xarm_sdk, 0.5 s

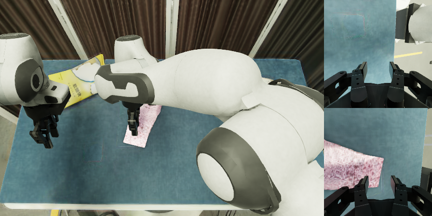R 390 119 77, -50 -2 -87, -87 -4 50, 42. L 307 365 169, -50 -2 -87, -87 -4 50, 42. Camera 121 0 901, 39 3 -92, 6 -100 -1
right.set_servo_cartesian([390.4, 119.0, 77.0, 150.0, 0.3, -87.3])
right.set_gripper_position(422)
left.set_servo_cartesian([307.3, 364.7, 169.1, 150.1, 0.1, -87.2])
left.set_gripper_position(421)

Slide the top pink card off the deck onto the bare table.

right.set_servo_cartesian([354.6, 127.3, 46.6, 150.1, 0.2, -87.3])
right.set_gripper_position(420)
left.set_servo_cartesian([307.4, 364.7, 169.0, 150.1, 0.1, -87.1])
left.set_gripper_position(423)
